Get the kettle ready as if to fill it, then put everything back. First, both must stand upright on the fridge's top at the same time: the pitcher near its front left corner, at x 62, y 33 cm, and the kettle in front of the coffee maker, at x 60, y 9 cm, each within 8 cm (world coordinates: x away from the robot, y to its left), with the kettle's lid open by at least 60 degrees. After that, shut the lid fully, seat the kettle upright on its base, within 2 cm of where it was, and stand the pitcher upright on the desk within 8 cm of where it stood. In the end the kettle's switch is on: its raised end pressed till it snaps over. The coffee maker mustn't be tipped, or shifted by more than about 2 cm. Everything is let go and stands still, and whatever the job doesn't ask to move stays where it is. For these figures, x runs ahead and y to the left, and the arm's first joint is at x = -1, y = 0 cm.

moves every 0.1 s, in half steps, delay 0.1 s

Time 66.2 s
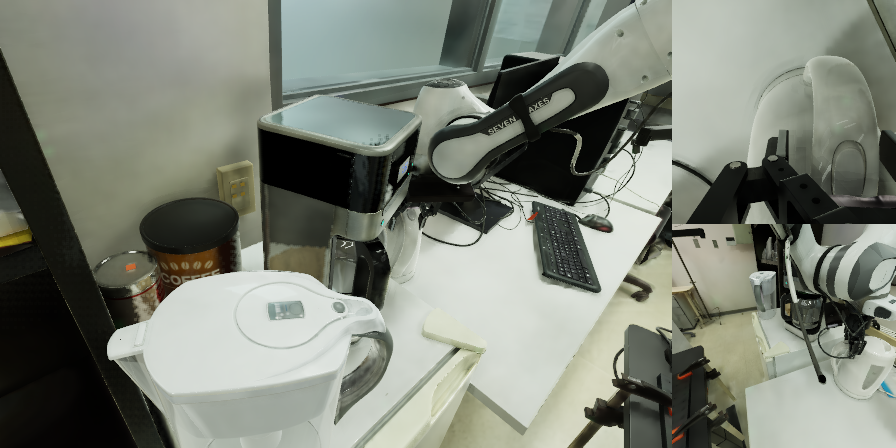C533 R550620431499599510401500485066e626498351

R503496497
R503496497
R504496495
R504496495
R504496495
R504496495
R504496495
R504496495
R504496495
R504498495
R504498495
R504500495
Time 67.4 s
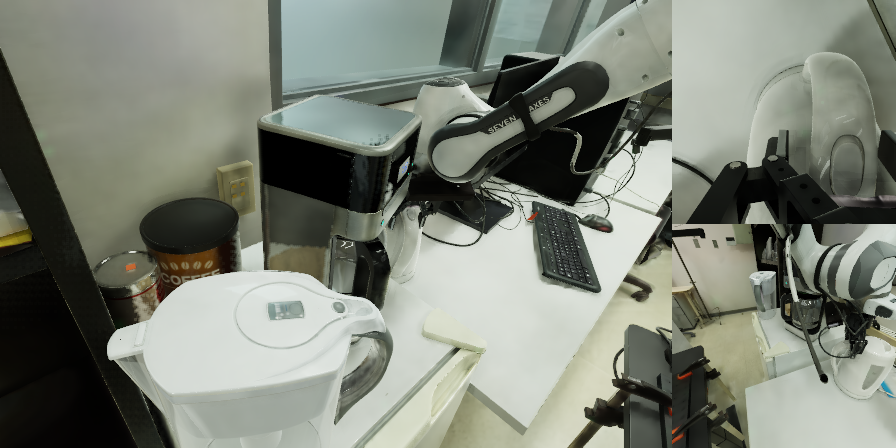C533 R550619432499599510401500485066e626498351

R504500495
hold
hold
hold
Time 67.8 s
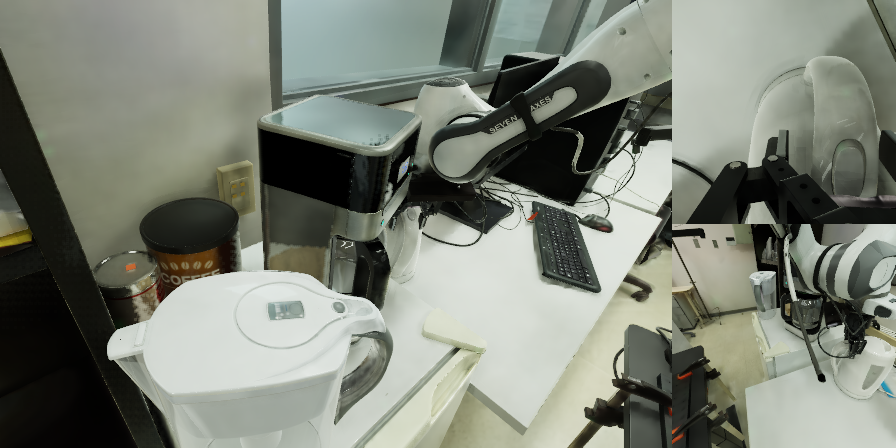C533 R550619431499599510401500485066e626498350

hold
R499500502500500500460
R499500502500500500460
R499500502500500500460
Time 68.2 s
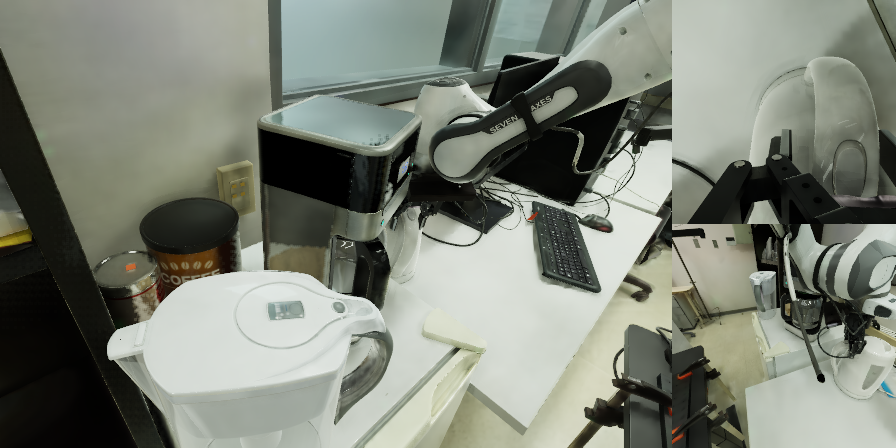C533 R550619431499599510401500485057e626498350

R499500502500500500460
R499500502500500500460
R497500503500500500467
R497500503500500500467
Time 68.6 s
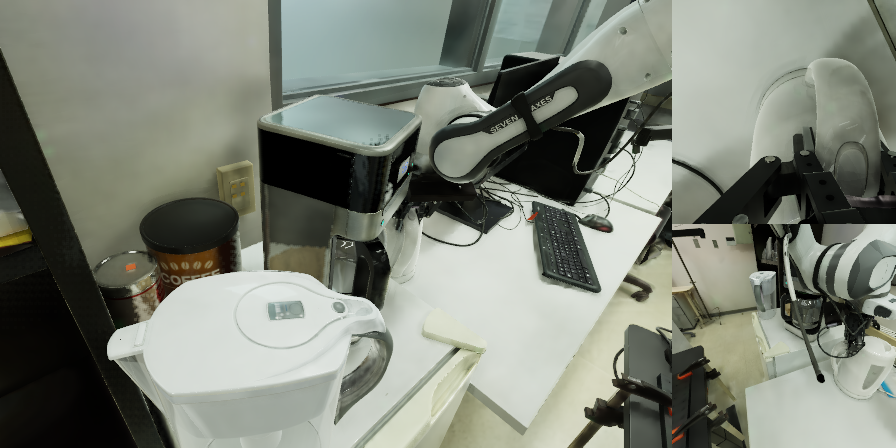C533 R550619431499599510401501485033e626498350

R497500503500500500467
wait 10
R497488503
R497476503
R497458501
R497442501
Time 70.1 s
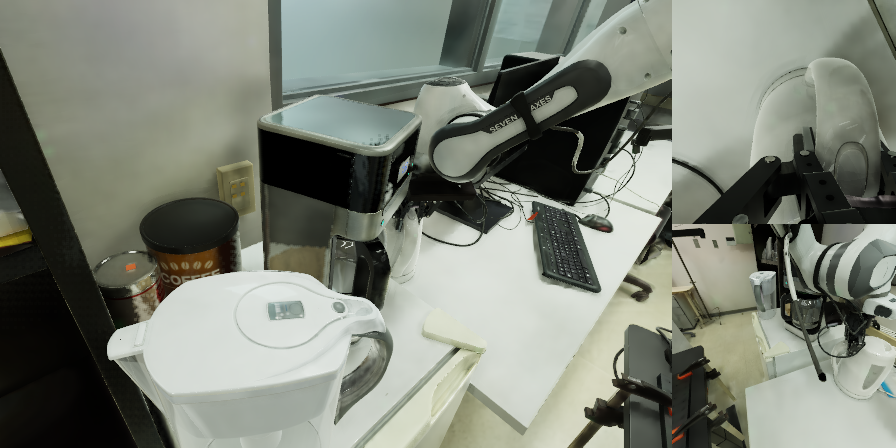C533 R550619431499600510401501485033e626498350

R497444501
R497446501
R497452501
R498456499
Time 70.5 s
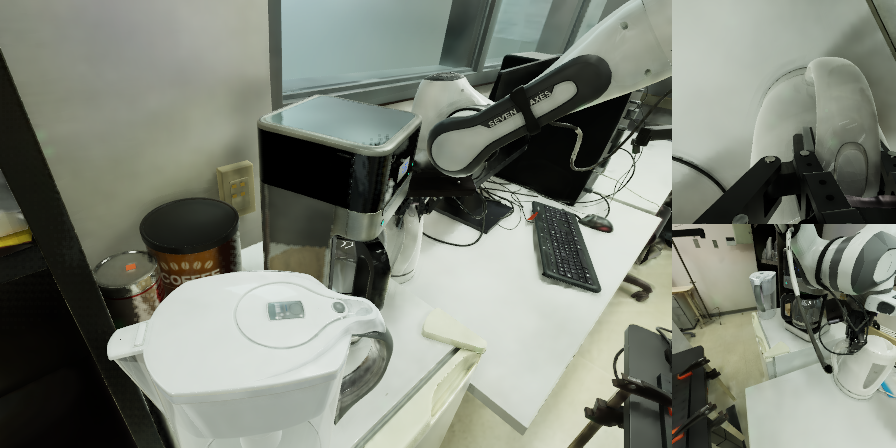C533 R550617431500600509401502486033e626497350

R498458499
R498458499
R501462498
R501472496
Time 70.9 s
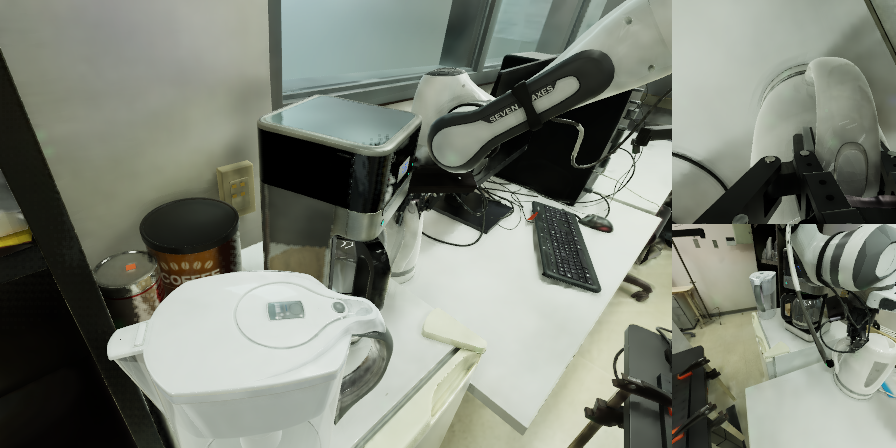C533 R550614432500600510401501486033e626496349

R505486493
R506502491
R506510491
R504510495
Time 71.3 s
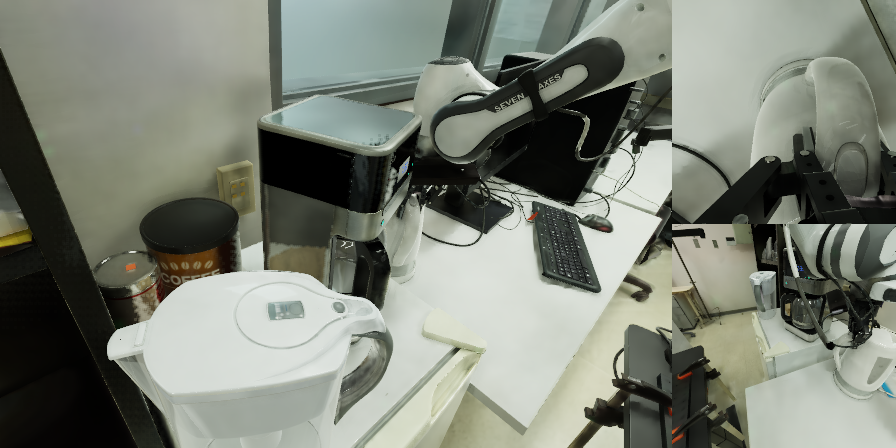C533 R550611431500600510401501485033e627494348

R502506501
R498500506
R496498509
R496498509
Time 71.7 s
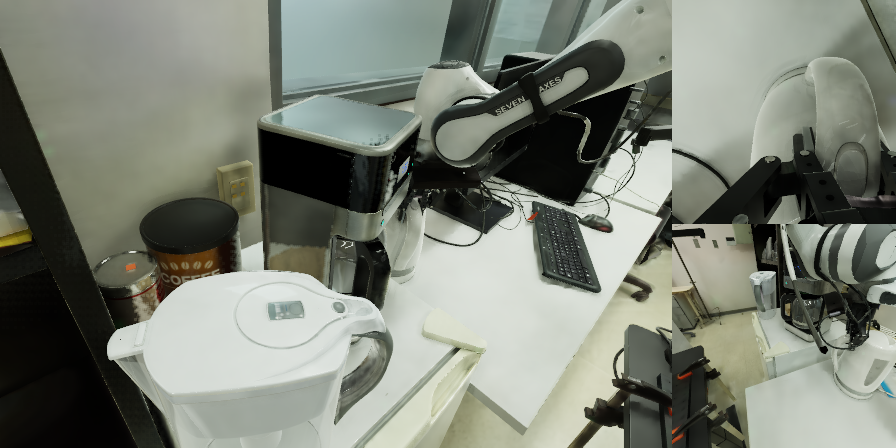C533 R551612430500600509401502485033e627494348

R494498509
R495498507
R496498505
R497500503
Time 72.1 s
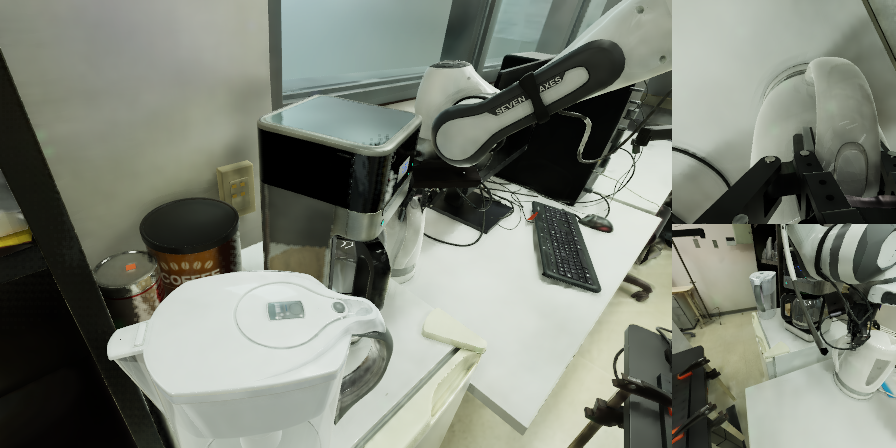C533 R551612431499600510401501485033e627494348

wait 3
R505484493500502500490
R514468486
R537472467500508500490
R561480445500510500490
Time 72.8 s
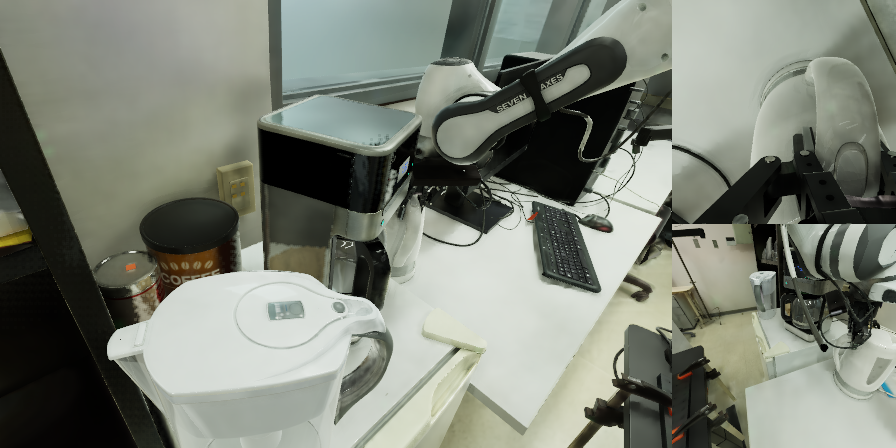C533 R550609431498599510401500486033e628492347

R564492442499510497490
R575504431499514497490
R578510424501518498490
R575512425501520498490
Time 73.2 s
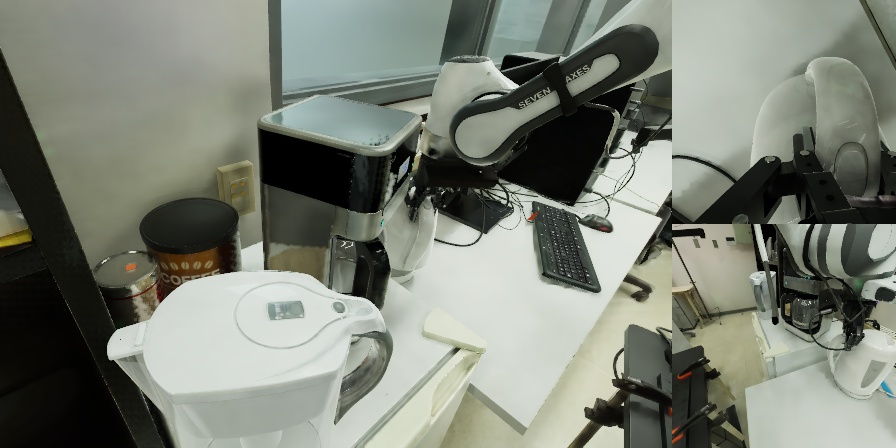C533 R557609425499600510401500489033e631487343

R575506416501526498490
R572500411503530499490
R566494410503530499490
R562492404503532499490
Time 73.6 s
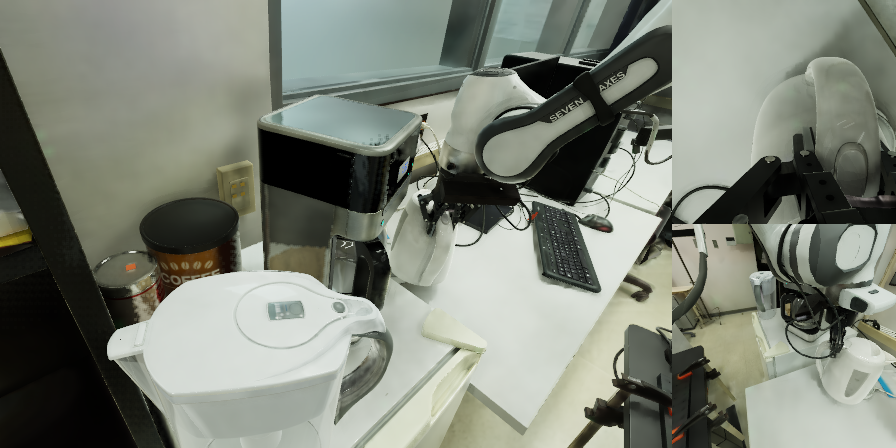C533 R566612415500600509400500499033e634481338

R559490401503534499490
R551490411503532499490
R545504421503530499490
R538518433504526500490
